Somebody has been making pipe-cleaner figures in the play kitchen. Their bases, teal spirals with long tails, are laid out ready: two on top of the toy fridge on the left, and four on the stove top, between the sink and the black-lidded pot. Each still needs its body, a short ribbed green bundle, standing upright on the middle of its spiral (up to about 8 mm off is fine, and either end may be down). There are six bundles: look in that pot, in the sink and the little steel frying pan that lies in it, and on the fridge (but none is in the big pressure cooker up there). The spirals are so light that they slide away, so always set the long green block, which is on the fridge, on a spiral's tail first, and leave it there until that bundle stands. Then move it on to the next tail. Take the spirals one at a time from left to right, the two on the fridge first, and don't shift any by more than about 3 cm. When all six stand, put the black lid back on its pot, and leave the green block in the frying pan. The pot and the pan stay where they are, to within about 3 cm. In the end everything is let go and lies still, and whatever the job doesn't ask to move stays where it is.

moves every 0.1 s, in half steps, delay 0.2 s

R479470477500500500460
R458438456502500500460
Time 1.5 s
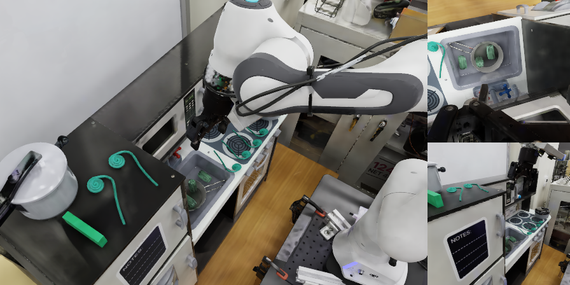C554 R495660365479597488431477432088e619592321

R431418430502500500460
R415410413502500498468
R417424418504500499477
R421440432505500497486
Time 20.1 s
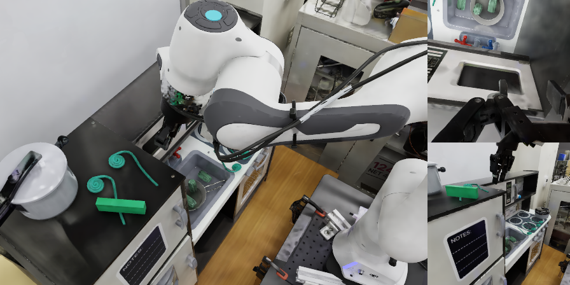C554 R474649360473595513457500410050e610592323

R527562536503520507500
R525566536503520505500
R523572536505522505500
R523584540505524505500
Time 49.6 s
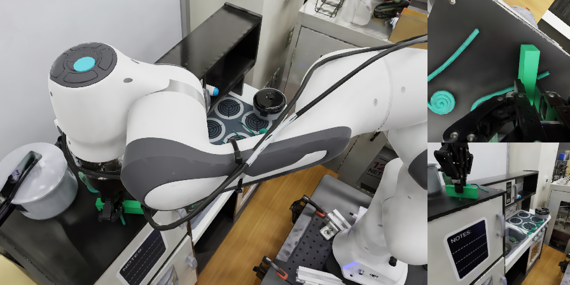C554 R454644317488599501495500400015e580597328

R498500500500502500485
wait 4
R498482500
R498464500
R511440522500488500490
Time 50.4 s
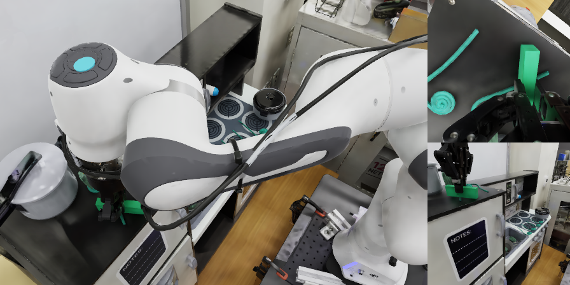C554 R454644317488599501495500400015e580597328

R526424544500476498490
R537436570501466496490
R545452583499464496490
R541472570499468496490
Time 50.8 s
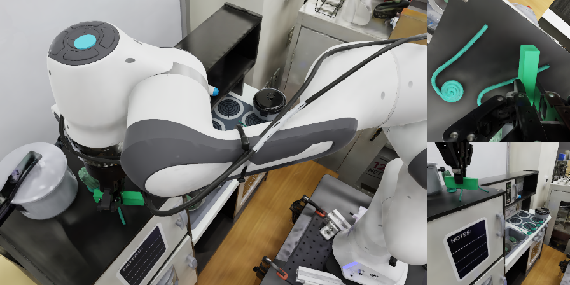C554 R455636322487599501501501400015e581597329

R538500558499470496490
R536520544499470496490
R535534535499472496490
R531530527501476496490
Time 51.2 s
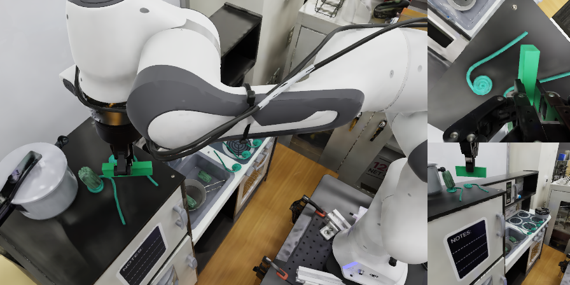C554 R458634332487599498515500401015e583596331

R524528518500484500490
R517524506500488500490
R516524502500492502490
R514518502500494502490
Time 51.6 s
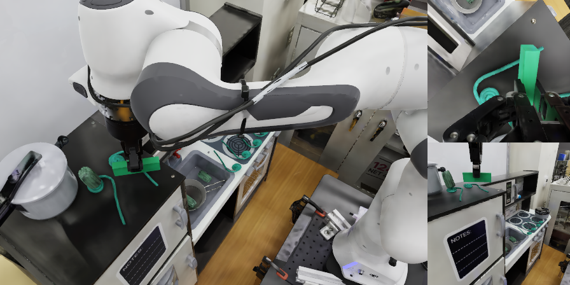C554 R461639335489599497522499402015e585596331

R514518504
R514516504
R514516504500494502490
R514516504500494500490
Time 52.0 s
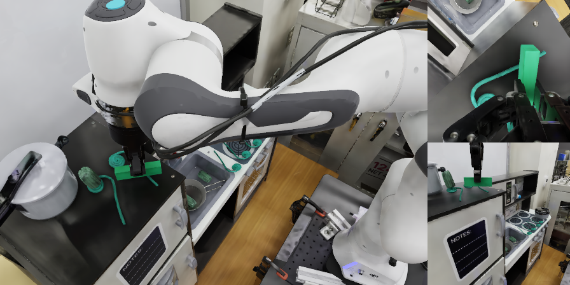C554 R461642335489599497522499402015e586595331

R512510504500494500490
R511504506
R509498505500494502490
R509496505500494502490
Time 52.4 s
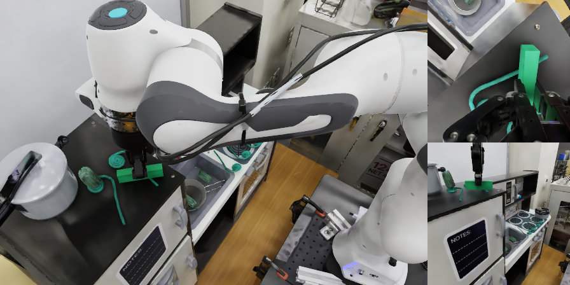C554 R461644335490599497522499402015e587595331

R510496503500494502490
R510498503500494502490
R508498503
R506498501
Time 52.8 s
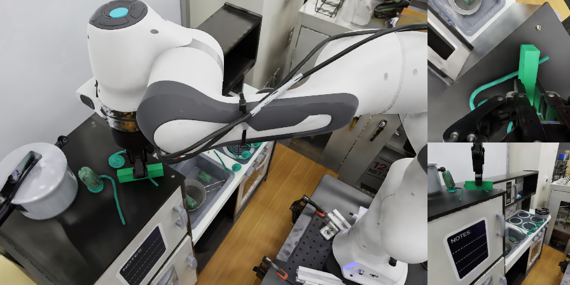C554 R462644336489599497523499403015e587595330

hold
hold
hold
R498502498
